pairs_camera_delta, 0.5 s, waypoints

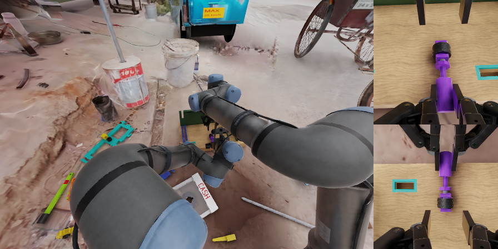R 157 24 816, 5 82 57, -99 10 -5, 41. L 167 118 797, -3 4 100, 100 -8 4, 21. Camera 750, -3 -66 -75

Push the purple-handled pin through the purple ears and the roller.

R: position x=+0 y=+0 z=+0 grip=+1 | L: position x=+0 y=+0 z=+2 rotation rx=+0.9 ry=-0.3 rz=-0.3 grip=-21
